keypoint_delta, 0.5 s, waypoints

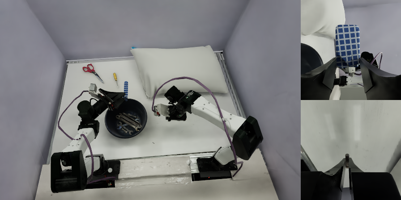R 142 855 341, -21 98 5, -2 -5 100, 8. L -147 745 420, 66 0 75, 5 -100 -4, 51. Camera 969, -1 88 47, 100 1 0

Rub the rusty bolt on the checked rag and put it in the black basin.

R509453492479493530490493514 L552514482530550468534471461
